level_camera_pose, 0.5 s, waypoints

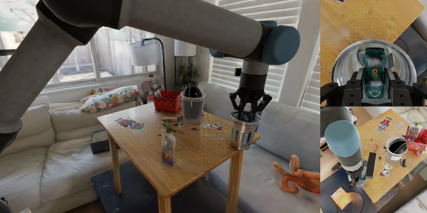R 299 274 556, 0 100 0, 98 0 -21, 24. Camera 398, -1 38 92, 100 2 0
R575569389500600500598500479024

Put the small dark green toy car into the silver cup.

R574572389500600499598500479000
